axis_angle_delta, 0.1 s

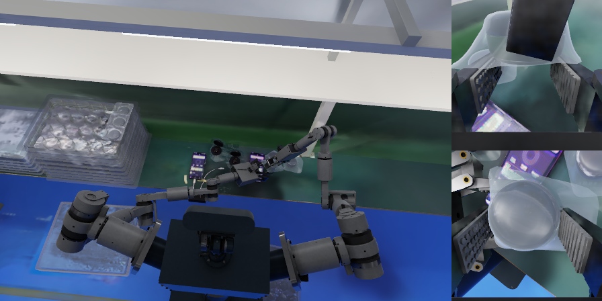R 458 -213 107, 3 39 -92, 46 -82 -34, 56. L 456 -200 78, 48 -80 -36, -86 -51 0, 46. Camera -178 -18 1249, 52 3 -85, 9 -100 2

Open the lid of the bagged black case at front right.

right position: -0.2 0.1 -0.1; rotation: 0.15 0.62 0.77 0.2; gripper: 4.6
left position: -0.1 -0.1 0.2; rotation: -0.62 -0.53 -0.58 0.3; gripper: 4.4
